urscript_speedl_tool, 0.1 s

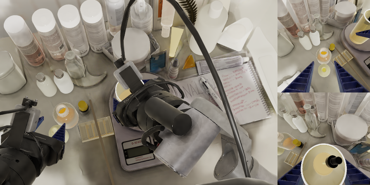R -27 787 268, -44 71 55, 78 0 63, 66. L -191 772 189, 24 64 73, 95 -1 -30, 50. Camera 885, 0 95 32, 100 0 0

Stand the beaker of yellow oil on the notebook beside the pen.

speedl(in_tool([0.086, 0.000, -0.078, 0.00, 0.03, 0.00]), a=5) # right
rq_move(133) # right
speedl(in_tool([0.000, 0.000, 0.000, 0.00, 0.00, 0.00]), a=5) # left
rq_move(131) # left
